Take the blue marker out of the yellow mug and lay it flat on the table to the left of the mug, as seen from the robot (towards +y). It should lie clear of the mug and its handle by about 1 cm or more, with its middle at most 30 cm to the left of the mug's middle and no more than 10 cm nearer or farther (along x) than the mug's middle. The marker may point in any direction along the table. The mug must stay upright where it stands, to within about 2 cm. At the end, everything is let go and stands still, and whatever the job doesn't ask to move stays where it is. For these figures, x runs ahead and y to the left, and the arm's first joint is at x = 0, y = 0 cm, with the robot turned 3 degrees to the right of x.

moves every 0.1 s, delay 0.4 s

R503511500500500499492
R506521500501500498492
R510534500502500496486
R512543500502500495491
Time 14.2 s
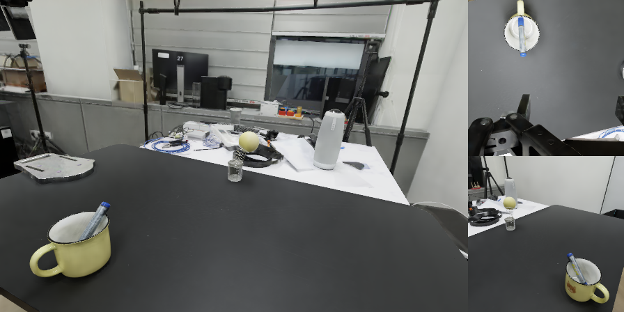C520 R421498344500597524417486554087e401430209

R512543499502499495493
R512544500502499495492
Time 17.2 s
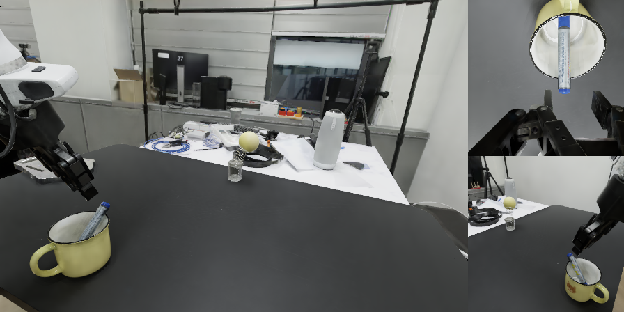C520 R436559345521593532416500554046e383419265

hold
hold
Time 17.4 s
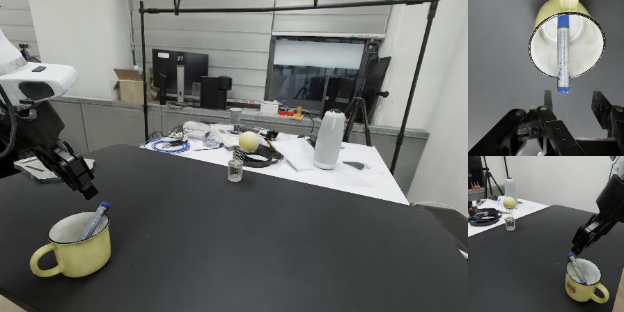C520 R436559345521592532416500554046e383419265

hold
hold
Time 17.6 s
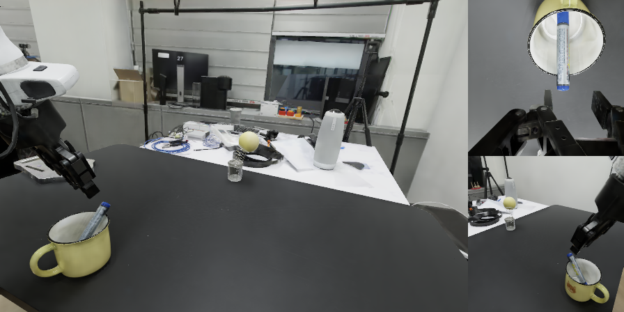C520 R437558346521592532416500554046e383419266

hold
R502507502
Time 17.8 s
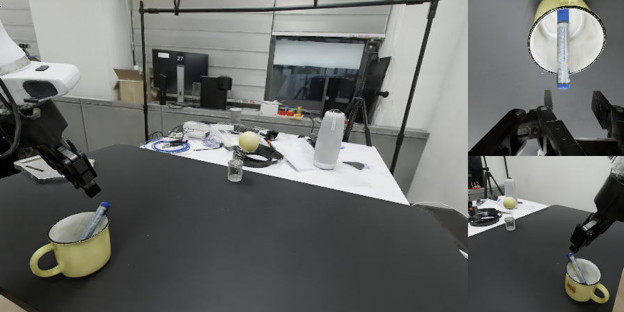C520 R437558346521592532416500554046e384419266

R504515504
R507520507
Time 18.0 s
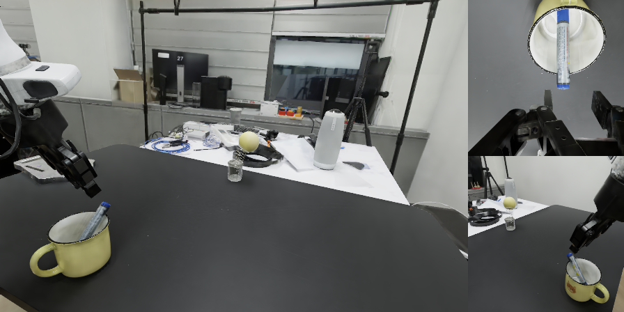C520 R437558346521592532416500554046e384419267

R510521510
R512518511
R512515510501499497500
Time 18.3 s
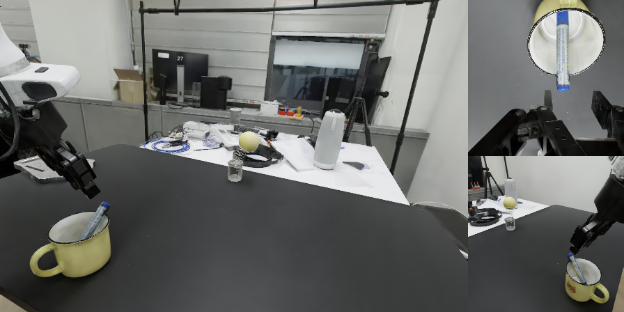C520 R436560346520592532416500554046e382420268

R510512509501499497500
R509510507501499497500e472526509
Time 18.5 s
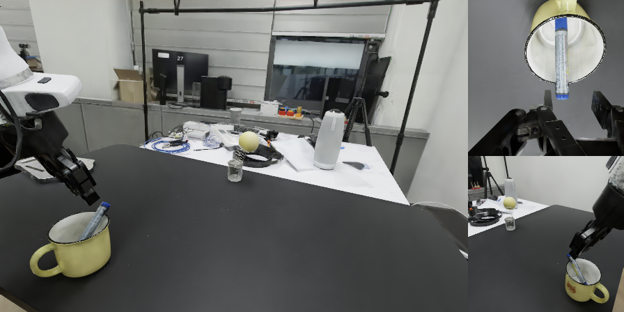C520 R436564347519593532416499555046e378423271

R509510507e477523509
R508510507
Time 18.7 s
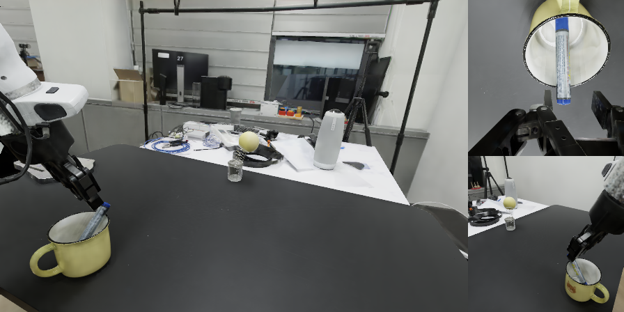C520 R437566348519593532416499555046e373427274

R507507506
R507507506
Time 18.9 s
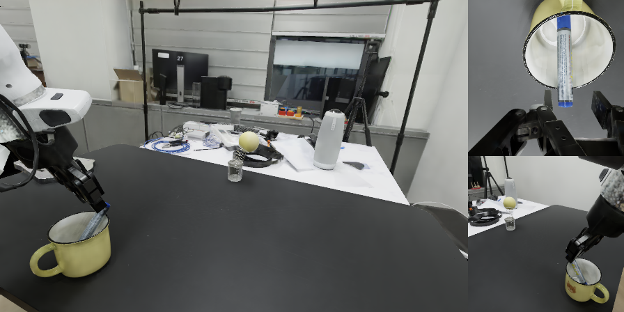C520 R438568348520593532416499554046e370430275

R507507505
R506506504
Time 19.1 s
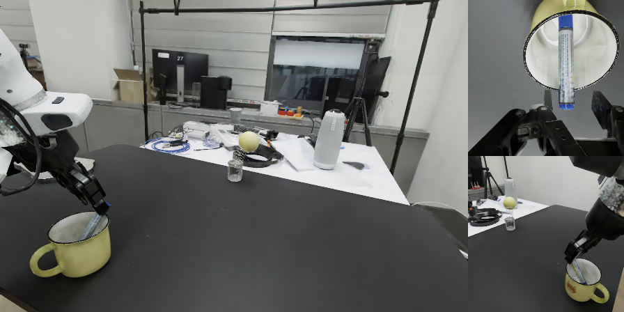C520 R438569349520592532416500554046e368431276

R506504503
R505502503
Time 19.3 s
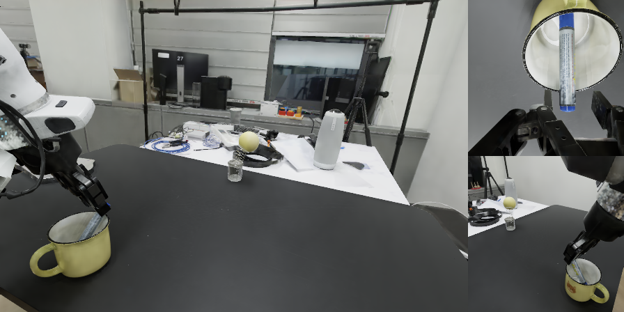C520 R439570349520592533416500554046e367433278

R505501503
R504501502
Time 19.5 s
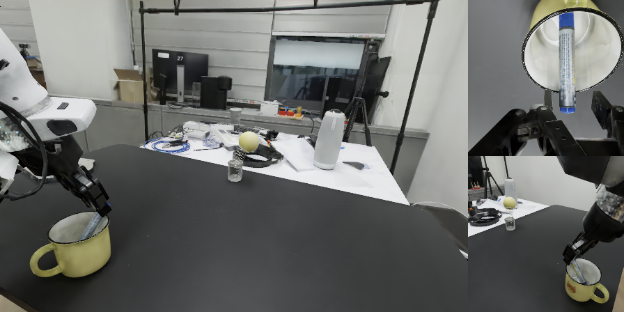C520 R439571350520592533416499554046e367434278

R504501502
R504501502
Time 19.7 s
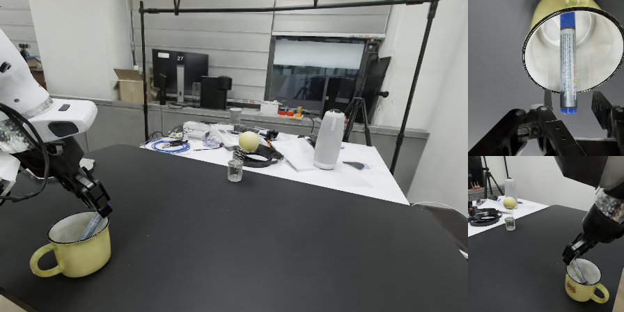C520 R439571350521592533416500554046e366434278

R504501502
R503500501
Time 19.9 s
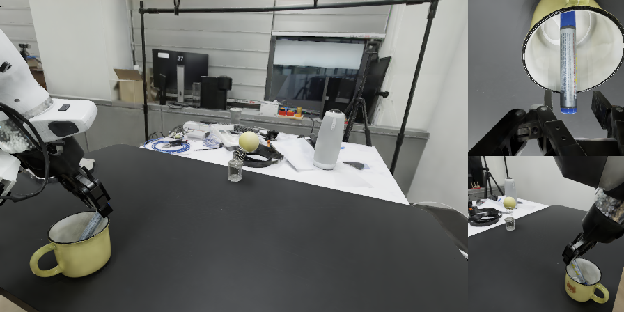C520 R439571350521592533416500554046e366434278

hold
hold
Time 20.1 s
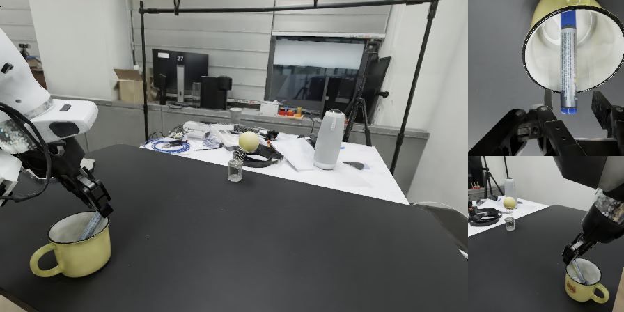C520 R439571350521592533416500554046e365435278

hold
R498500500
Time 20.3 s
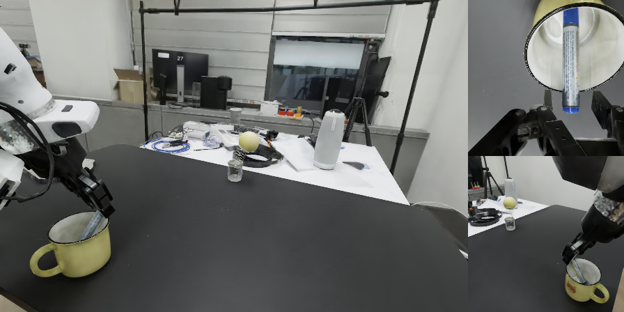C520 R440571350521592533415500553046e364436278

R498500500
R498500499
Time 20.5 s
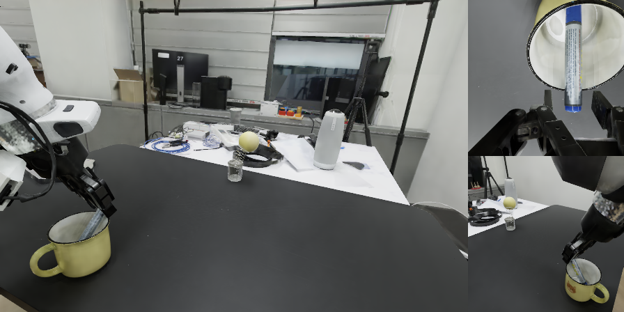C520 R441571350522592533415501553046e363437279

hold
hold
hold
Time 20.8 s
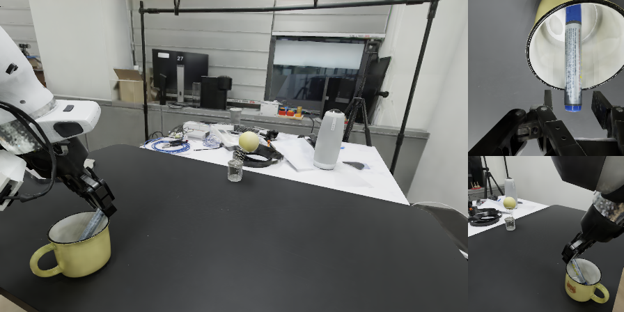C520 R441571350522592533415501553046e363437279

hold
hold
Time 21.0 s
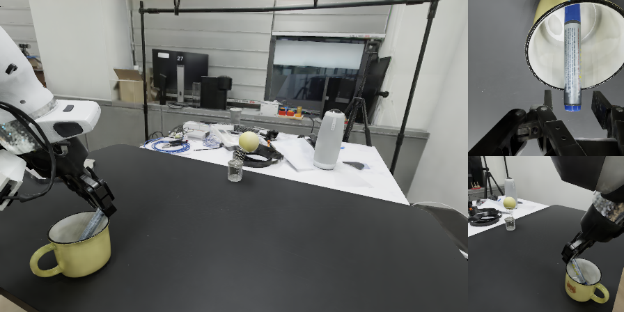C520 R441571351522592533416501554046e363437279

hold
hold
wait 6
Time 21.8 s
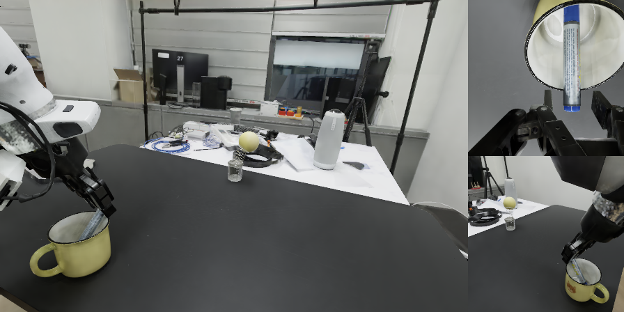C520 R440571350521592533416500554046e363437279

hold
R501500499499500499460
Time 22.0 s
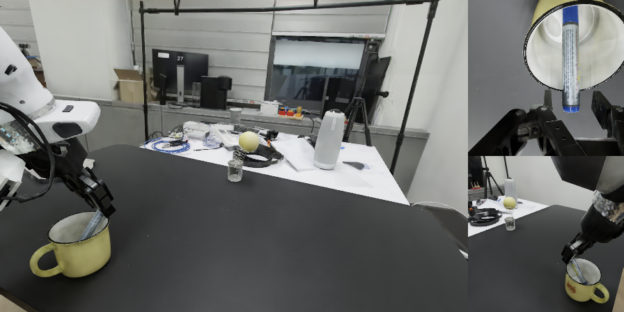C520 R440571350521592533416500554046e363437279

R501500499499500499460
R501500499499500499460
R501500500499500500468
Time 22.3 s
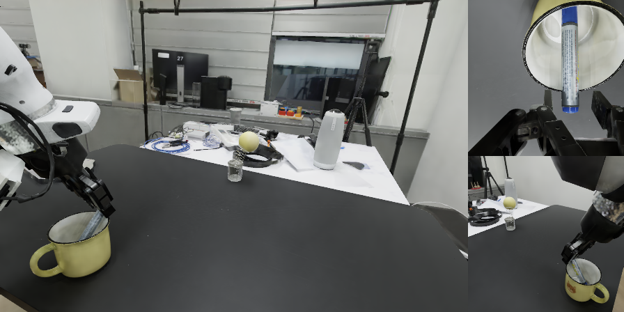C520 R440572350521592533416500554046e364437279

R501500500500500500478
R501500500500500500483
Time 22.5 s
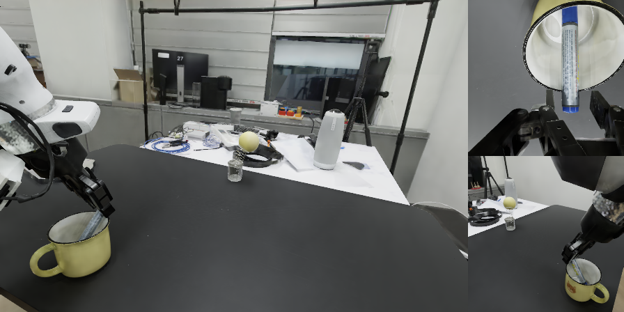C520 R440572350521592533416500554037e364437279

R501500500500500500483
R501500500500500500483
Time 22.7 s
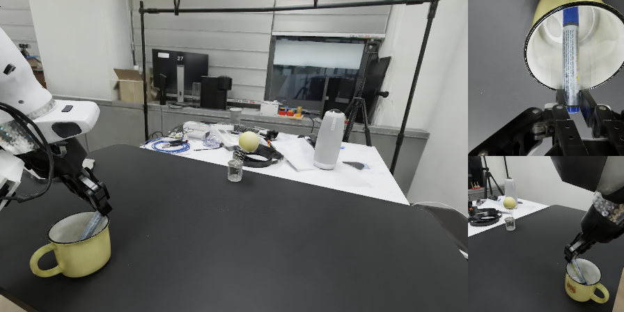C520 R440571350521592533416500554019e364437278

hold
hold
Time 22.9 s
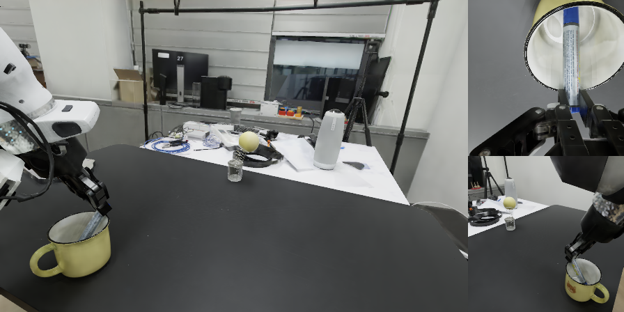C520 R440571350521592533416501554017e364436278

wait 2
R502492503
R504484505
R504467512497500503490
R502454517495500505490
R493451519491500510490e557449469
R485454518488501514490e527472462
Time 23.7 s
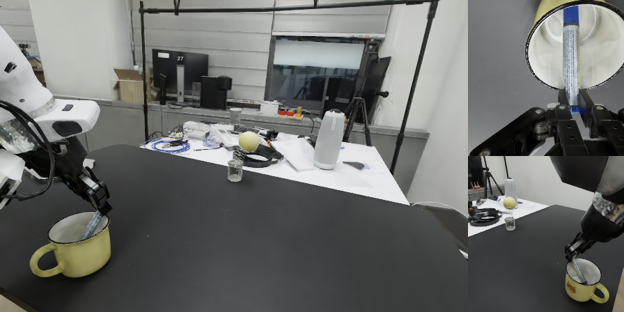C520 R441570351523592532416502554017e365435278

R484468509490501512490e508488467
R487480501492502507490e493500474
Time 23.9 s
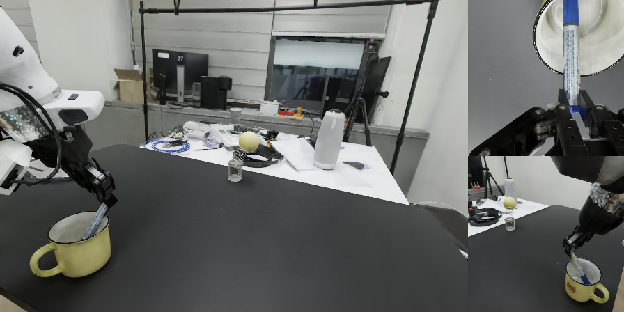C520 R444564353525592530416505553017e370430277

R492488497495502502490
R495494496
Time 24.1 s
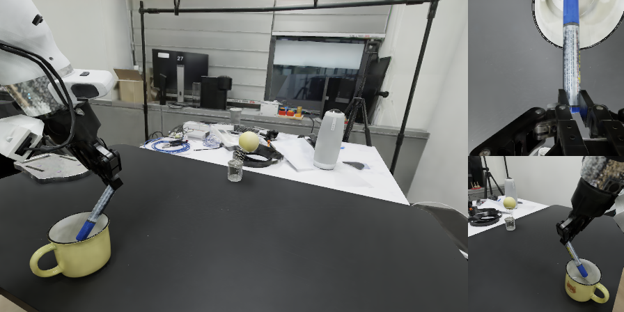C520 R444559357521594528415503553017e376425276

R497496496
R498496497
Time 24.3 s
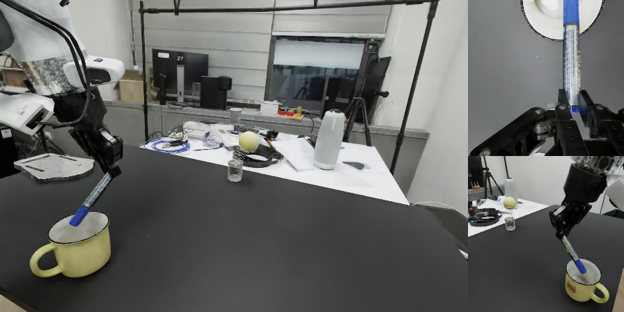C520 R442555359514596523415500553017e380422272

R499497497
R499497498
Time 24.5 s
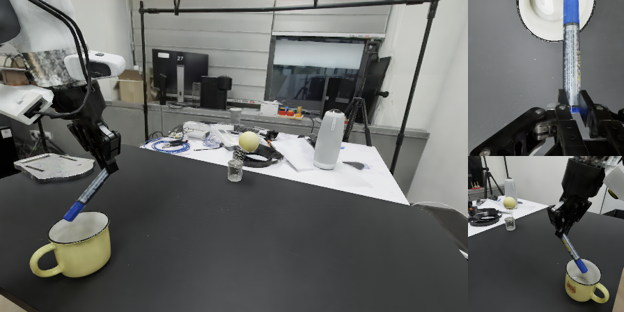C520 R441553359513597521415499553017e380421270

R500498498
hold
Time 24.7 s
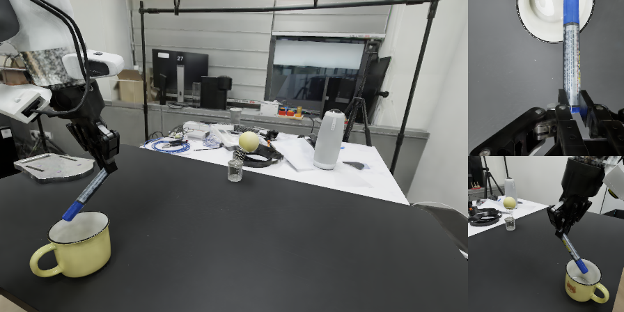C520 R440553359513597521416500554017e379422270

hold
hold
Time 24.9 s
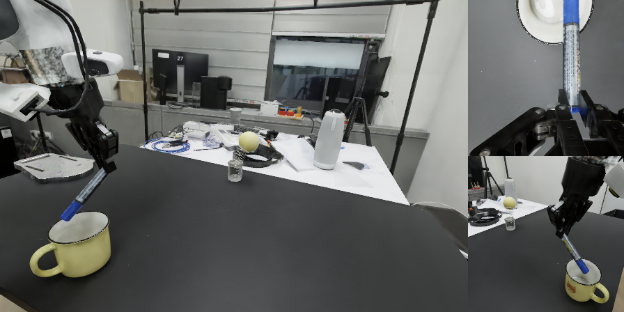C520 R440553358513597520416500554017e378423269

hold
hold
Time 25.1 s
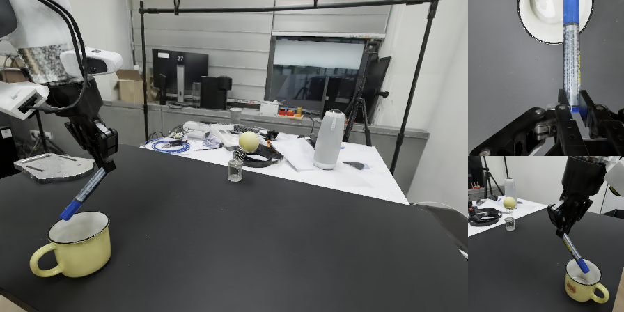C520 R440552358514597520416501554017e376423268

hold
R492495506496500504490
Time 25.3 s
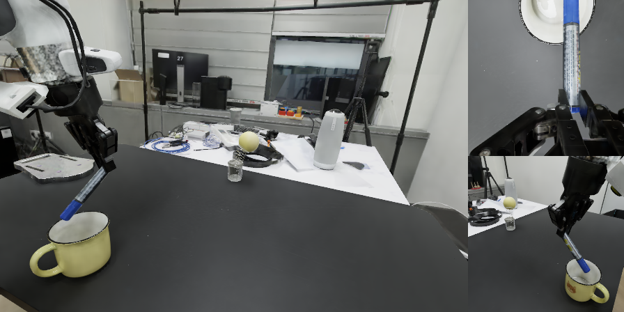C520 R440552358515597520416502554017e375424268

R485488511492500506490
R473488518487500509490
R464490523483500511490
R473494520487500508490
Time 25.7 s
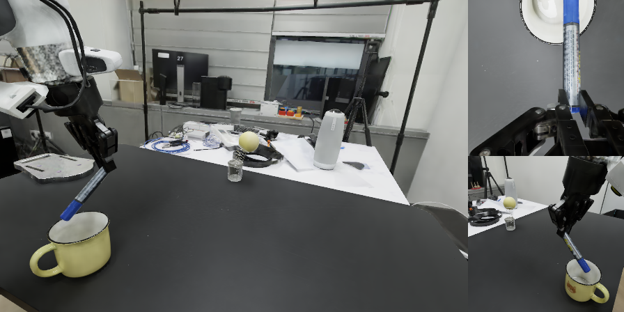C520 R440552358514597519416501554017e375424268

R473504519486500509490
R470514516483500511490
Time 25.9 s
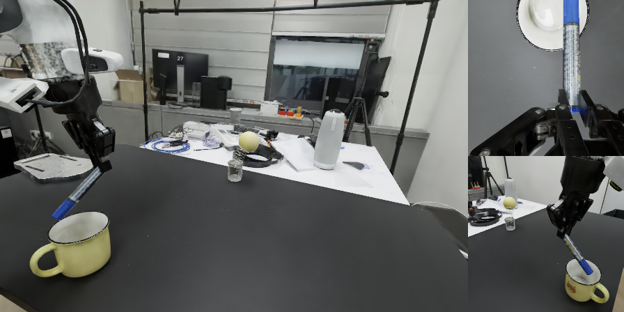C520 R436551358509599512416501553017e375424268

R474514514486500510490
R471518516486501511490
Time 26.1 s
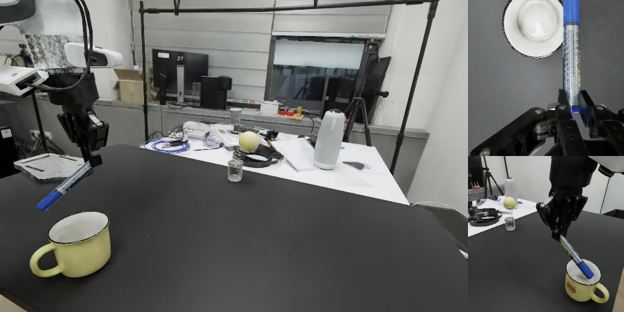C520 R430550361504600504415501553017e375425270

R468521517486501513490
R470519516488500512490
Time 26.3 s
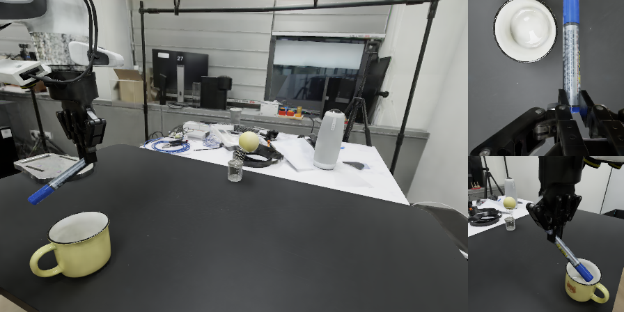C520 R428551361501600498415502553017e375425273

R471523517488500512490
R471526516489500511490
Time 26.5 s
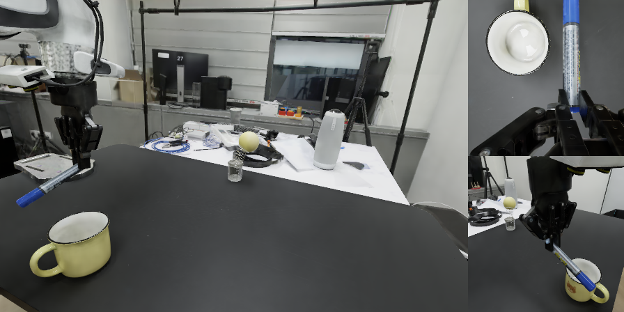C520 R424555361497599488416504553017e376426281

R470531516488500511490
R474538517492500508490
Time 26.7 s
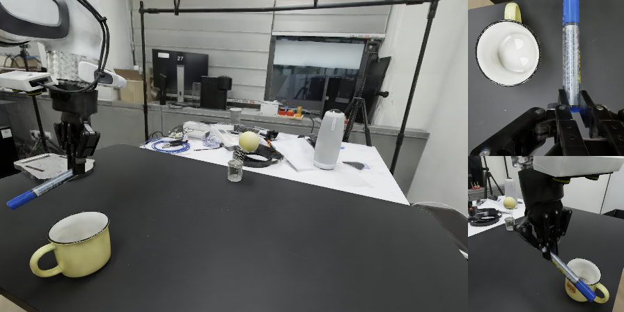C520 R420559361491597480416504554017e378427287

R477544518495500506490
R479547518497500504490
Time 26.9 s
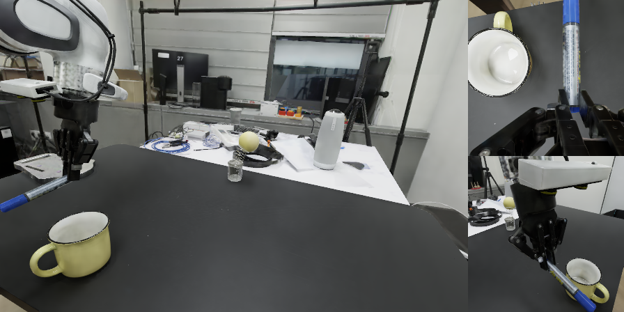C520 R417562361487596475416503553017e379429291

R484537517499499503490
R488534518501498503490
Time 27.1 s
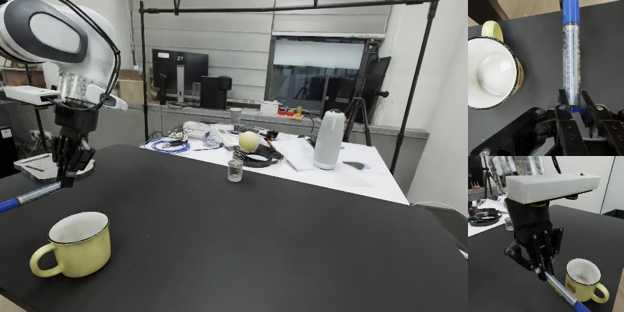C520 R412568361481593467416502554017e380432298

R490530519502498504490
R491527520503498504490
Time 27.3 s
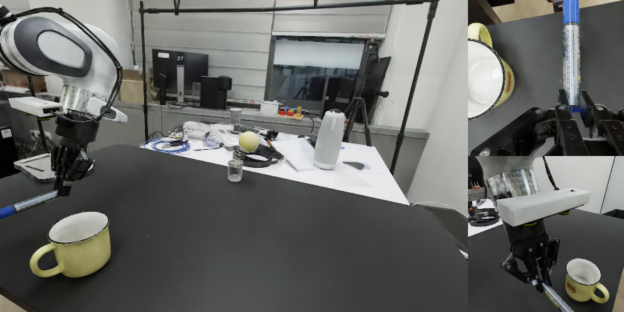C520 R409574361480591464417503555017e379437303

R492524520504498504490
R493517520504498504490
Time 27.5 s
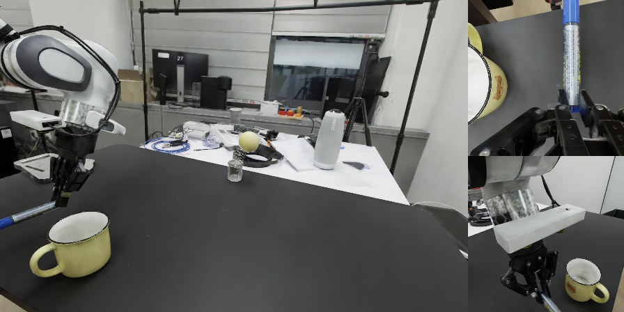C520 R408580361481591462417505555017e377441306

R493515520505498504490
R493513521505498504490
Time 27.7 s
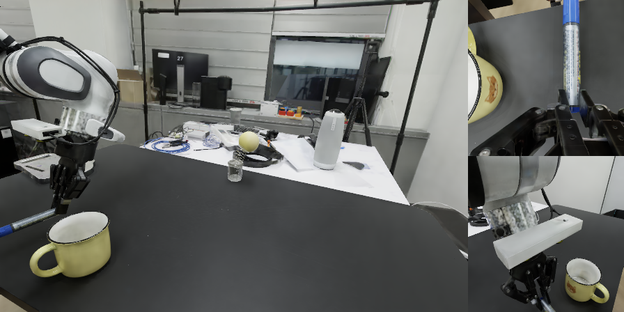C520 R408583361481590462417505555017e376443307

R493513521505498504490
R494513521505498504490
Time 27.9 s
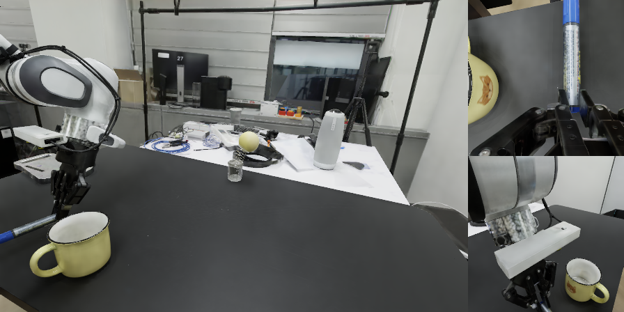C520 R407587361481590461417506555017e375446309

R494512521506498504490
R494512521506498504490
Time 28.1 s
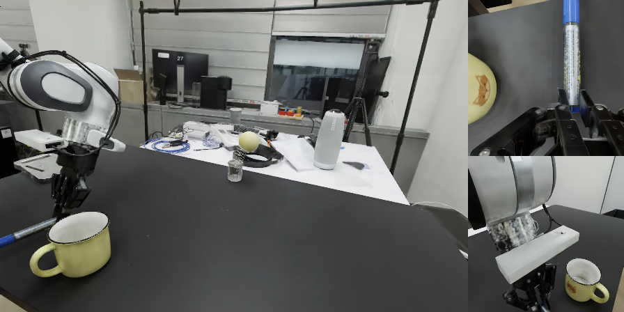C520 R407588361481590461417506555017e374447310

R494512521506498504490
R494509521506498503490
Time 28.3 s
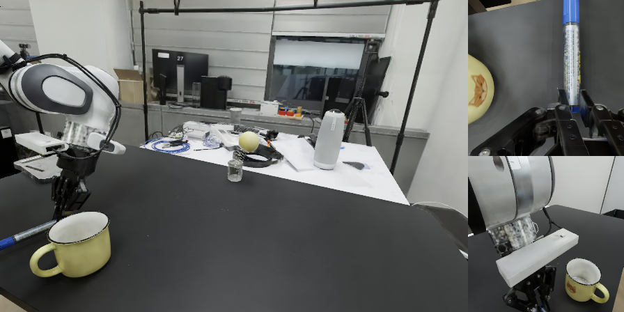C520 R407590361480590460417506555017e374449310

R494507521506498503490
R494504521506498503490
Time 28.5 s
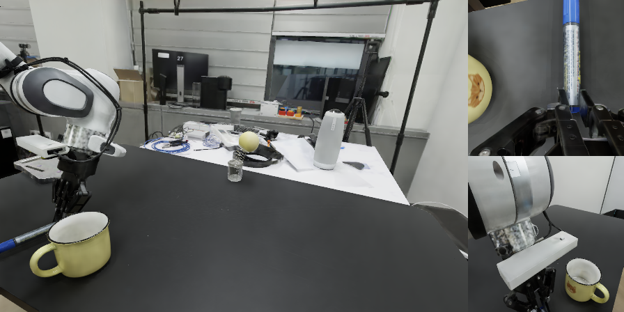C520 R407591361480590460417506555017e374450311

R494503521506498504490
R494503521506498504490
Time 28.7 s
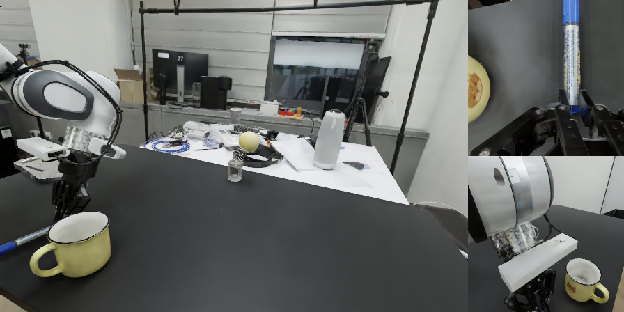C520 R407592360480590460417505555017e374450312

R494503521506498504490
R495502517504499503490
